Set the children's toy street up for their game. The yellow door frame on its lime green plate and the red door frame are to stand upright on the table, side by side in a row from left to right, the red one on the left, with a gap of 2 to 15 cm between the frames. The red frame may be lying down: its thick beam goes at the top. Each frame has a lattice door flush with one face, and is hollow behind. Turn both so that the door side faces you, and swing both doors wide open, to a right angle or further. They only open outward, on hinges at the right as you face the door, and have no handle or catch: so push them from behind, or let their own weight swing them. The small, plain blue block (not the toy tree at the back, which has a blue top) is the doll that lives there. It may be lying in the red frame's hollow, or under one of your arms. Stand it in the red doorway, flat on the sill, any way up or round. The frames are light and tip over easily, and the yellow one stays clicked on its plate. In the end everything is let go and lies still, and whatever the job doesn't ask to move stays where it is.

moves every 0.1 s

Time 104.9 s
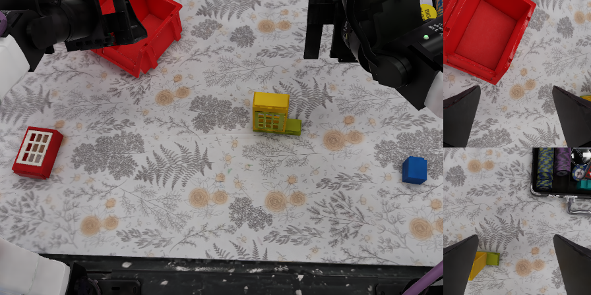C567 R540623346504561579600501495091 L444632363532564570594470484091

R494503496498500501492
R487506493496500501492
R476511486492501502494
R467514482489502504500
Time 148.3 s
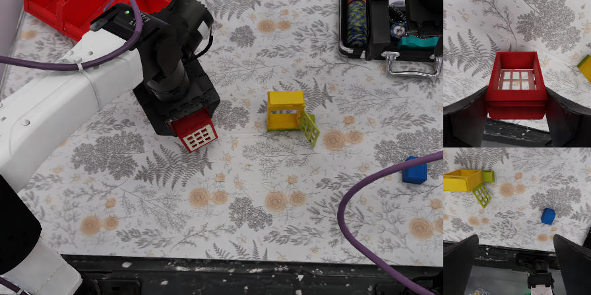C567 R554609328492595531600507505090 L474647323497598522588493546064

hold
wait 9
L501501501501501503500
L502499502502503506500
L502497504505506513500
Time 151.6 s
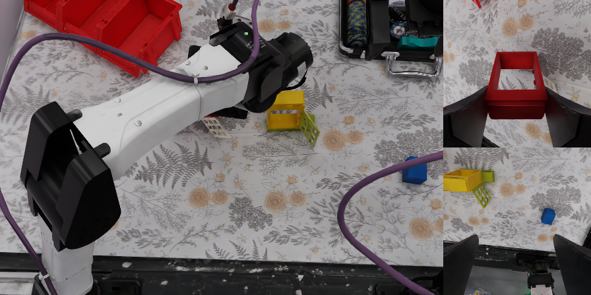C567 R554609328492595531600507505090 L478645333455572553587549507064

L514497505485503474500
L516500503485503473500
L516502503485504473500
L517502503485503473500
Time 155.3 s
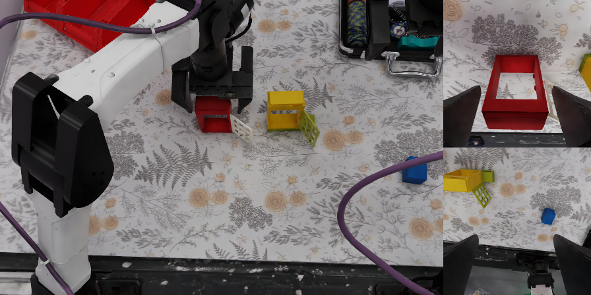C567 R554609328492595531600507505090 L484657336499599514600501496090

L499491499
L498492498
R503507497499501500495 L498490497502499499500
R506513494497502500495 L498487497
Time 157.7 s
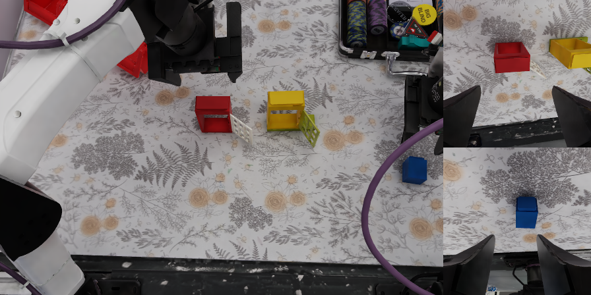C567 R574654309497600502599503483050 L483628334514592536599487495090

R507512488496500500500 L504484498505501497500
R507512487495501500500 L504483498505501497500
R507513488495501500500 L504482498505501497500
R506511489495501500500 L504483498505501497500
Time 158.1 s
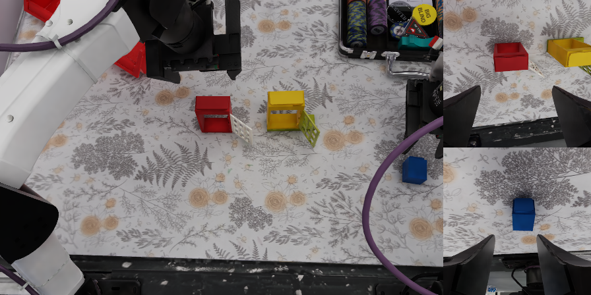C567 R575655308497600501598503482050 L483626334515591538599486495090

R505509489495500500500 L504486498504501497500
R504507490495500500500 L503490498503501498500
R504507489496500500500 L504492498503501498500
R504506489496500500500 L504492498503501498500
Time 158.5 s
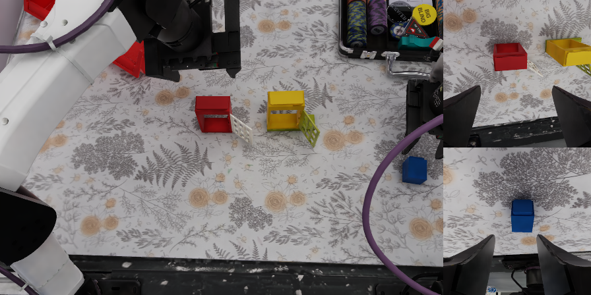C567 R575656308497600501598503482050 L483625334516591539599485494090

R504506489496500500500 L504492498503501498500
R503504491496500500500 L503493499502501498500
R502502494 L503496500
R501501496 L502499501
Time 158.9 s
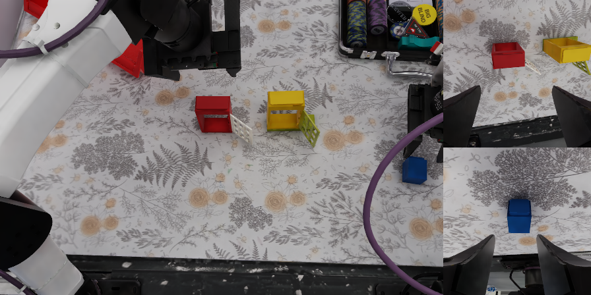C567 R576657307497600499598503482050 L484623334517590540599484493090

R500501496 L502501502
R500501497 L502501502
R500500497 L502501502
R500500497 L502501502
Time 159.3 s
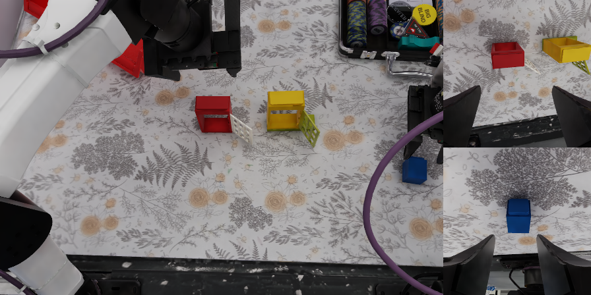C567 R576658307497600498598502482050 L484623333517590540598484493090

R500500498 L501501502
L501501502
L501501501
hold
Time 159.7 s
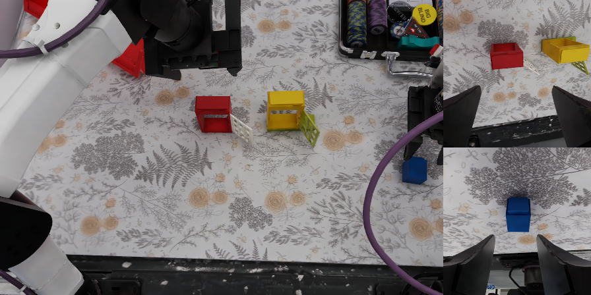C567 R576658306497600497598502482050 L484622334518590541598483493090

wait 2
R500502499499500500500
R500505499498500500500
R501511497495500500500
R501514497493500500500
R501513497494500501500
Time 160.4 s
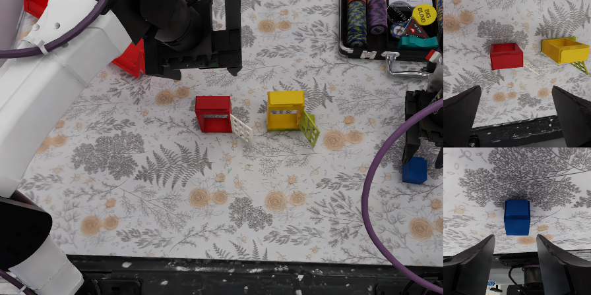C567 R576661305497600492598502482050 L484622334518590541598483493090

R500511499495500501500
R500509500497500500500
R499509501497500500500
R499509501497500500500
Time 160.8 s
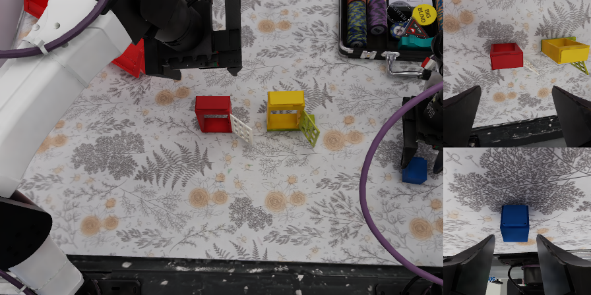C567 R576664304497599486598501481050 L484622334518590541598483493090

R499507502497500500500
R499506503498500500495
R499505503499500500495
R499503504500500500494
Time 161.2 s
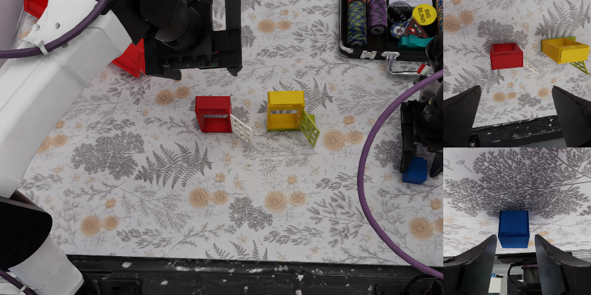C567 R576667303496598481598500481045 L484622334518590541598483493090

R499501505501500500494
R499500506502500500494
R499499506
R499499506
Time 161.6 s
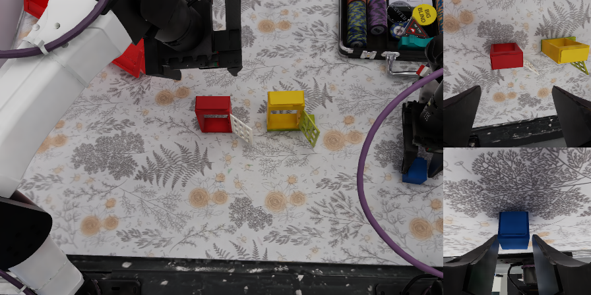C567 R576667303496598481598500481039 L484622334518590541598483493090

R499499506
R499499506
R499499506
R499499505
R499498505
R499498504
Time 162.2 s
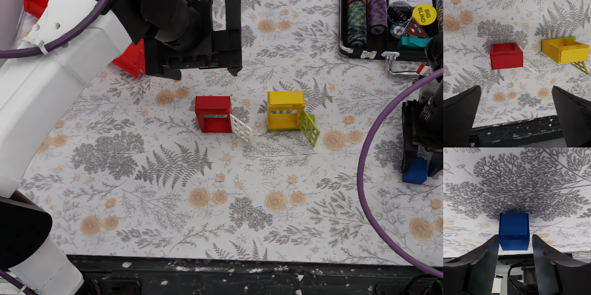C567 R576667304496598482598500481039 L484622334518590541598483493090

R499498504
R499499502
R500499501
hold
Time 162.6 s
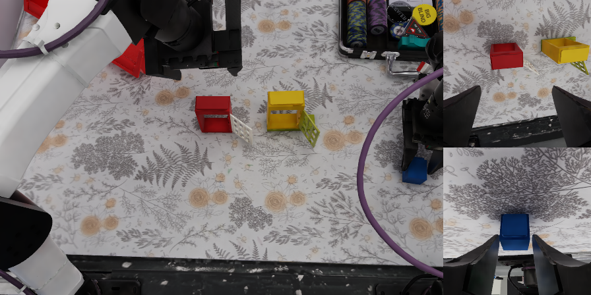C567 R576667304496598483598500481039 L484622334518590541598483493090

hold
R500500500500500500495
R500500500500500500495
R500500500500500500494
R500500500500500500494
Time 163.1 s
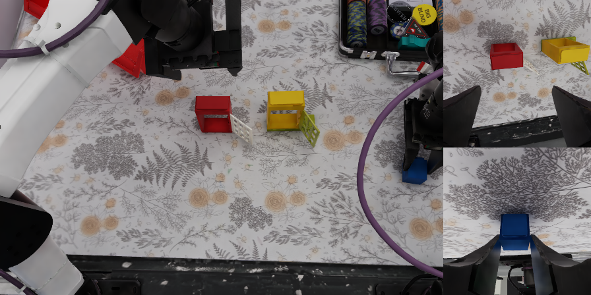C567 R576667304496598483598500481033 L484623334518590541598483493090

R500500500500500500494
R500500500500500500494
R500500500500500500495
R500500500500500500495
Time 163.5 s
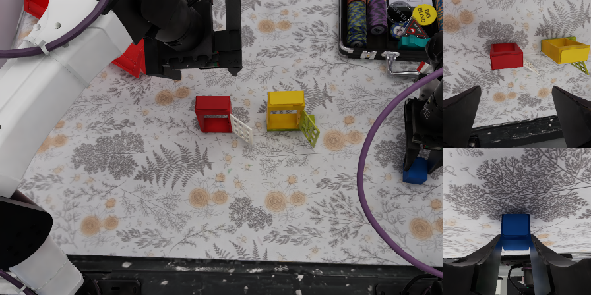C567 R576667304496598483598500481032 L484623334518590541598483493090

R500497500501500500507
R500494500502500500500
R500487500506500500500
R500479501510500500500
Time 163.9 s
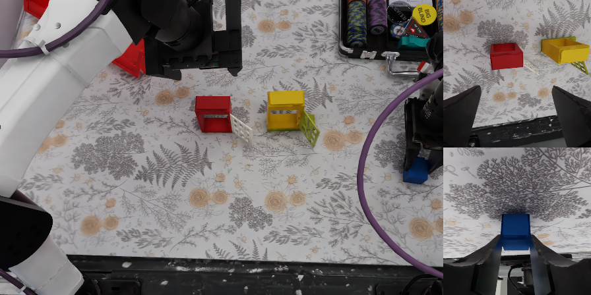C567 R576666305497599484598501481032 L484623334518590541598483493090

R500475500512500500500
R500477498511499500500
R499488495505500500500
R499498492
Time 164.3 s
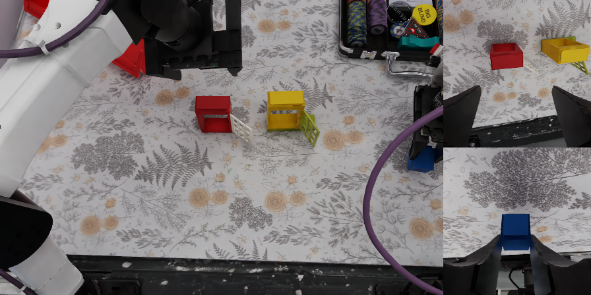C567 R576658307497600497598502482032 L484623334518590541598483493090

R500503491
R500504491
R500504491
R499504491
R500503492
R500501494
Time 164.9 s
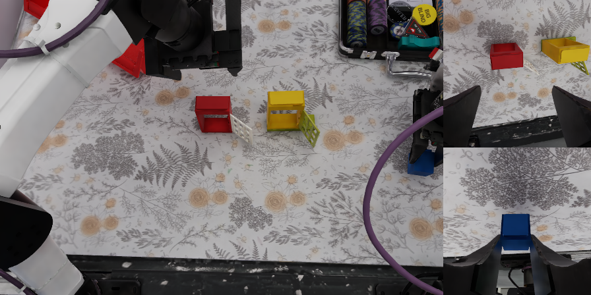C567 R576659305497600496598502481032 L484623334518590541598483493090

R500500497
R500499498
hold
hold
hold
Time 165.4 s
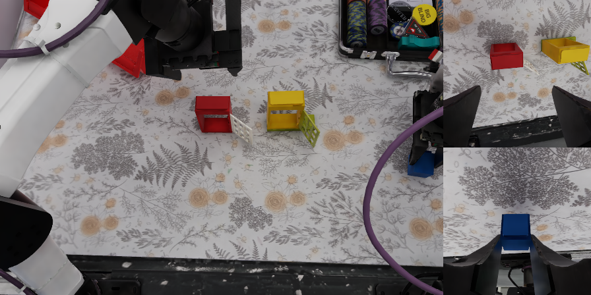C567 R576659305497600495598502481032 L484623334518590541598483493090

hold
hold
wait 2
R492497500504499500500
R485493501507498500500
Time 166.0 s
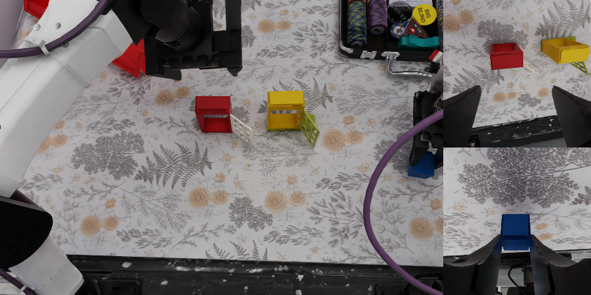C567 R576659304497600495598502481032 L484623334518590541598483493090

R473486502513498500500
R464481507518498500500
R465483509518500500500
R465483511519501500500
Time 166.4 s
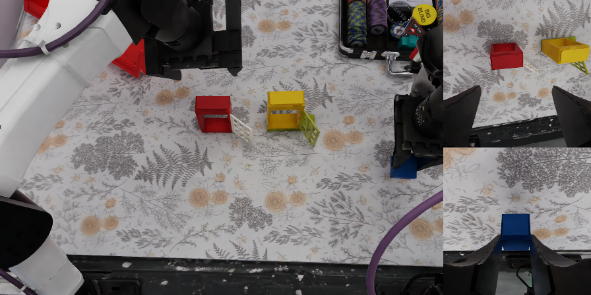C567 R565653302496600509599505490032 L484623334518590541598483493090

R464484513519502500500
R467485514519503499500
R466483515521503498500
R465481517522504498500
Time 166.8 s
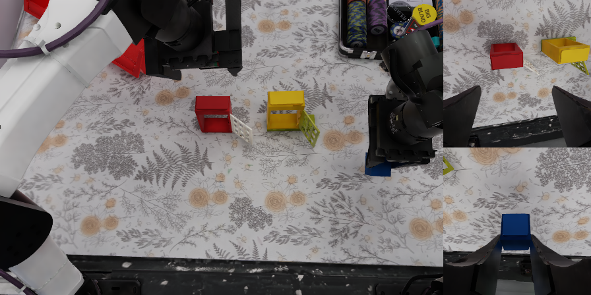C567 R554648302495597522600507495032 L484623334518590541598483493090

R468482517522504498500
R466481519523504499500
R465479521524505499500
R466479522524505500500
